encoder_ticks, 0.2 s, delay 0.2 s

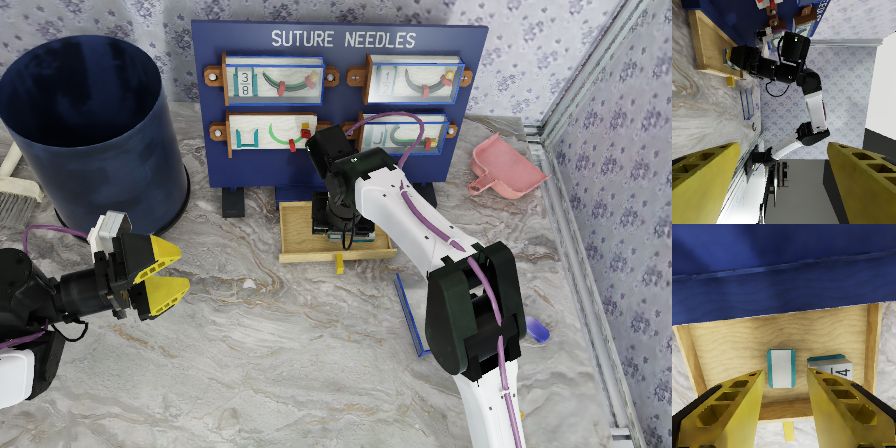R joints 25 135 115 -57 7 25, 472 -108 39, 25 -2 -97, -3 -100 1, 40. L joints -5 88 28 62 70 -92, 306 130 198, 29 -96 0, 1 0 100, 85. Camera -1 2 841, 51 -11 -85, -4 -99 11
2331,3587,3361,1396,2124,2334,40,1994,3052,2364,2749,2846,1005,85

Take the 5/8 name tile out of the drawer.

2333,3586,3336,1439,2123,2330,39,1994,3052,2364,2749,2846,1005,85
